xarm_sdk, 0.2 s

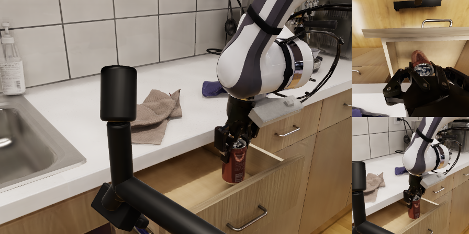R 532 -101 149, 12 -1 -99, 0 100 -1, 58. Camera 51 455 568, 72 -56 -40, -62 -79 0
arm.set_servo_cartesian([532.4, -101.5, 148.8, -179.6, 7.1, -179.9])
arm.set_gripper_position(571)

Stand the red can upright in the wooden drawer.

arm.set_servo_cartesian([533.4, -97.0, 117.6, -179.8, 8.1, -180.9])
arm.set_gripper_position(181)
